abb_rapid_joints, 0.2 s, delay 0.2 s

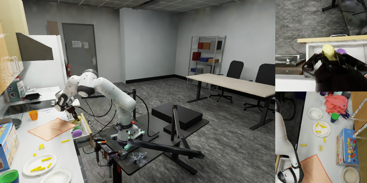R joints -4 47 -57 -114 23 126 -58, 226 -497 -25, -41 1 -91, 23 97 -9, 41. Camera 701 971 716, -63 -72 -30, -75 66 0
MoveAbsJ [-4.2,46.8,-57.4,-114.3,22.7,125.6,-58.0], vmax, fine, tool0;
g_MoveTo 40.6;

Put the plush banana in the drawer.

MoveAbsJ [-12.5,48.8,-50.9,-112.6,29.0,131.9,-64.2], vmax, fine, tool0;
g_MoveTo 0.8;
